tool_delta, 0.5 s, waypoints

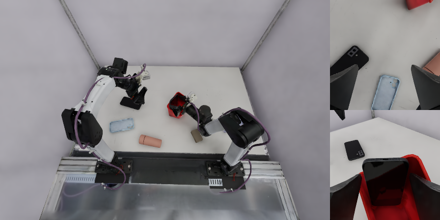R 59 711 461, -73 -8 68, 68 1 73, 84. L -142 666 469, 60 77 21, 48 -13 -87, 90. Camera 848, 0 87 49, 100 1 0

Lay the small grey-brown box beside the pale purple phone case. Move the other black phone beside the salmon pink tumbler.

R527502467499505497501 L455461529485442556500
